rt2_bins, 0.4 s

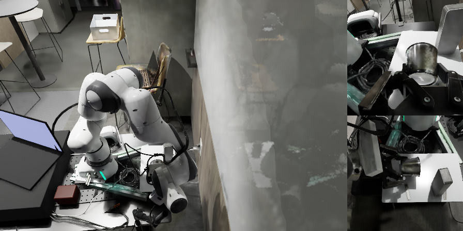R 295 -60 118, -25 81 -52, 97 21 -15, 62. Camera 341 -699 1103, 4 73 -69, 100 -6 0

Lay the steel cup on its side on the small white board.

0 130 133 106 139 122 128 192
